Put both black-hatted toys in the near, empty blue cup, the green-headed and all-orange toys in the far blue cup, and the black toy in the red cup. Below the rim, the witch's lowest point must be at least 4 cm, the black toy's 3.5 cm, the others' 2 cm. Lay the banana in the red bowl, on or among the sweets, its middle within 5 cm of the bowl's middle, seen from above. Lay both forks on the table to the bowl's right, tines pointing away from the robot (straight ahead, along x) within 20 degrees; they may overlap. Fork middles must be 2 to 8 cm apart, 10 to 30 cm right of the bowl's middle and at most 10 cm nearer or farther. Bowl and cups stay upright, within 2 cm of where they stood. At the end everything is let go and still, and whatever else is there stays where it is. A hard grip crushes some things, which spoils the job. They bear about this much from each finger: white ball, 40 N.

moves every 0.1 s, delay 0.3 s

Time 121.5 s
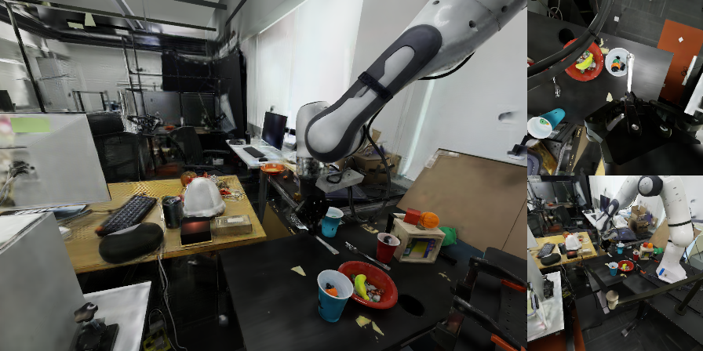C521 R541594373510598484418500443007e606454325

R576500549503495501494
R574500550503495501494
R572503550503495502494
R571507550503495502494
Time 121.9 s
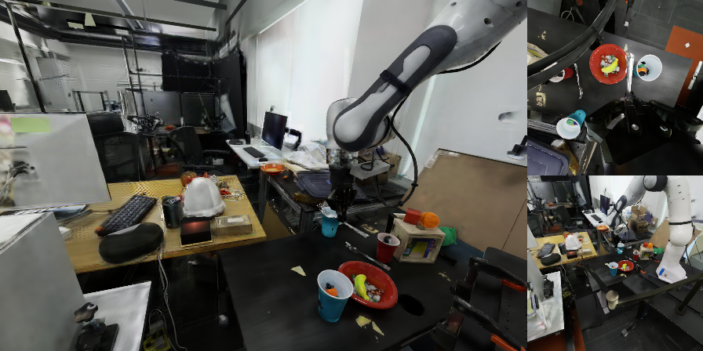C521 R566592387512598483419499441007e615450329

R559530543504496501494
R547552535504496501494
R526576522503496500494
R509594513503497500494
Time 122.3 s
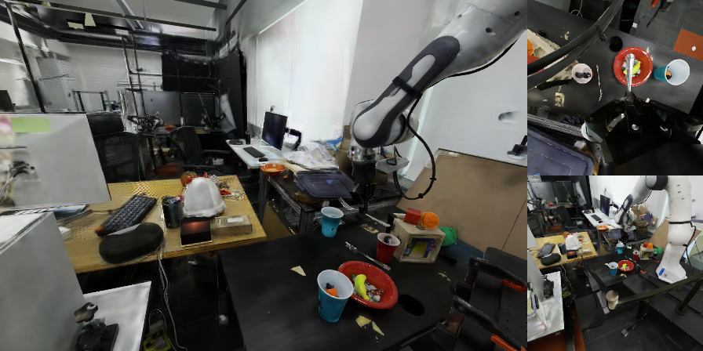C521 R589593401511598483421498439007e621449334

R496602508
R490604508
R489594511
R490583513
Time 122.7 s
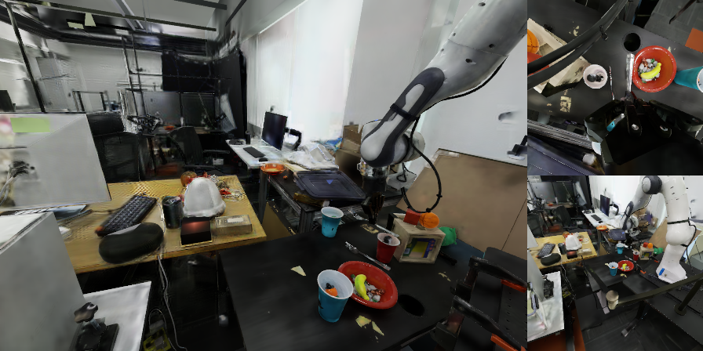C521 R601610406512598485423500437007e620457343

R490567514502500502494
R490554514502500503494
R489542513502501503494
R489534511502501504494
